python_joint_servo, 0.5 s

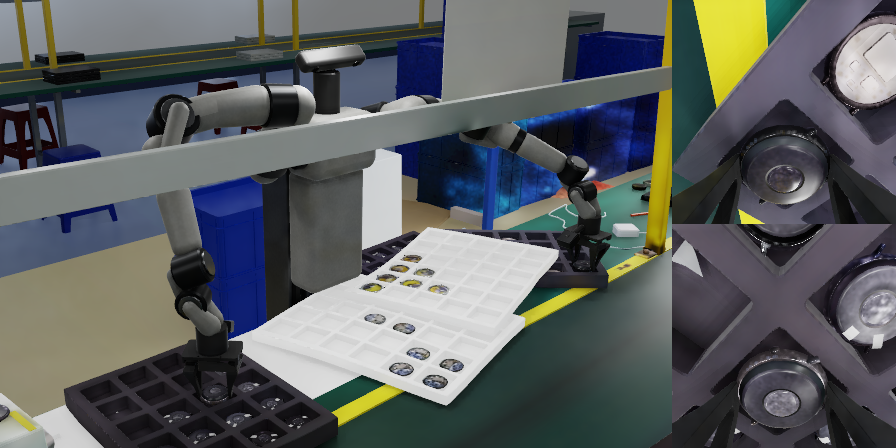R joints -56 94 -92 -95 -48 -31 -22, 227 -463 49, -1 0 -100, 72 70 0, 53. L joints -20 79 -27 -66 -17 -31 -59, 376 588 48, 0 0 -100, -100 5 0, 52. Torso joints 669. Base. Camera 1287 -1142 833, -69 64 -34, 68 73 0
right.servo_j([-0.981, 1.648, -1.600, -1.655, -0.846, -0.540, -0.383])
right.gripper.move(0.053)
left.servo_j([-0.348, 1.387, -0.479, -1.154, -0.288, -0.548, -1.032])
left.gripper.move(0.052)
torso.move(0.669)
base.move(0.000, 0.000, 0.000)

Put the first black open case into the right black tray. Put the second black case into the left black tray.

right.servo_j([-0.968, 1.635, -1.600, -1.646, -0.848, -0.529, -0.376])
right.gripper.move(0.046)
left.servo_j([-0.339, 1.366, -0.468, -1.139, -0.307, -0.551, -1.027])
left.gripper.move(0.046)
